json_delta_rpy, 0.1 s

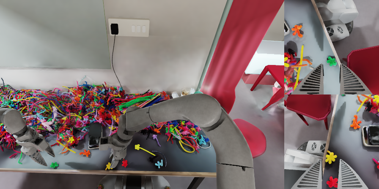R 397 119 69, -6 29 -96, 98 19 0, 45. L 395 454 68, -8 -19 -98, -93 38 0, 45. Camera -4 -22 962, 72 -1 -70, 2 -100 3

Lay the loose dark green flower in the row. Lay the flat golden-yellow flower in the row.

{"right": {"position": {"x": -0.1, "y": 1.1, "z": -1.9}, "rotation": {"roll": -1.3, "pitch": -0.2, "yaw": 0.0}, "grip": 0.44}, "left": {"position": {"x": -1.2, "y": -4.0, "z": -2.0}, "rotation": {"roll": 2.7, "pitch": -1.2, "yaw": 1.6}, "grip": 0.39}}
